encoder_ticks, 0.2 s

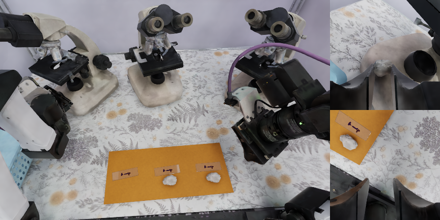R joints 26 54 46 -60 -4 -9, 154 -224 129, 31 22 -93, 59 -81 1, 39. L joints -4 116 26 85 -32 -25, 423 360 75, 88 47 -5, 46 -81 36, 23. Camera -47 -2 571, 61 -2 -79, -5 -100 -1
2339,2667,2566,1364,2006,1940,39,2000,3371,2345,3017,1680,1759,23

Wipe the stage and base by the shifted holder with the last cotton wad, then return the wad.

2339,2667,2566,1364,2006,1940,39,1977,3373,2337,3011,1682,1752,0
